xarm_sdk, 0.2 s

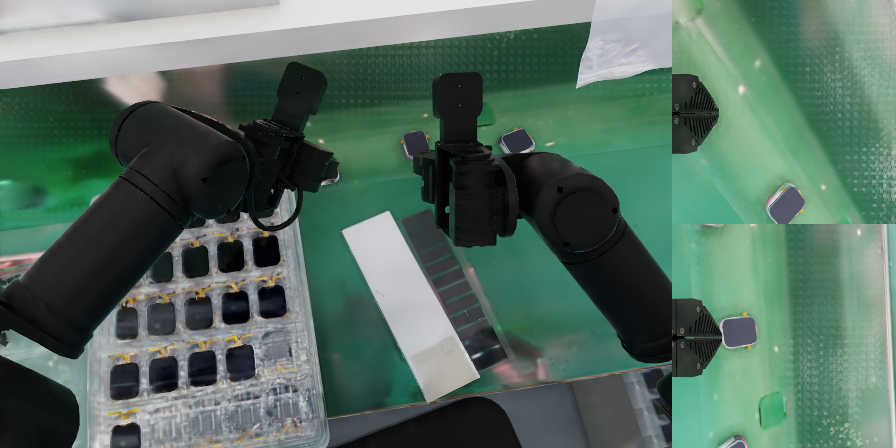R 487 -183 57, 58 -15 -80, -25 -97 0, 0. L 547 -35 33, 36 -35 -87, -70 -71 0, 0. Camera 174 68 753, 35 -12 -93, -32 -95 0
right.set_servo_cartesian([487.5, -182.6, 56.5, -180.0, -36.6, -14.3])
right.set_gripper_position(0)
left.set_servo_cartesian([546.6, -35.3, 32.7, -179.8, -30.0, -44.9])
left.set_gripper_position(0)

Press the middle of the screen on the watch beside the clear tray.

right.set_servo_cartesian([499.7, -176.7, 57.7, -180.2, -36.3, -14.7])
left.set_servo_cartesian([541.1, -31.9, 23.9, -179.8, -28.8, -44.9])
